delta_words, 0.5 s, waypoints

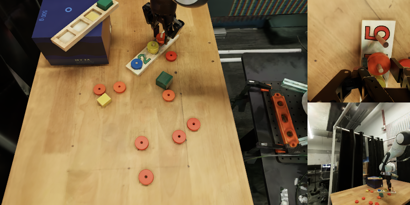R 29 514 502, 0 100 1, 77 1 -64, 37. Camera 554, 0 89 45, 100 0 0

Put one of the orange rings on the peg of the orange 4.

R left 3 down 13 near 1 tipnear 1 close 36
